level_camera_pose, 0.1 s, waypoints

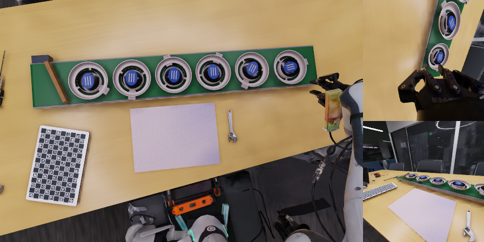R 582 728 178, -15 89 43, -31 -46 83, 40. Camera 893, 9 99 6, 100 -9 0
R646682295485589543469454583040

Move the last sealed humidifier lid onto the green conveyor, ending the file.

R646683294484589543469454583040
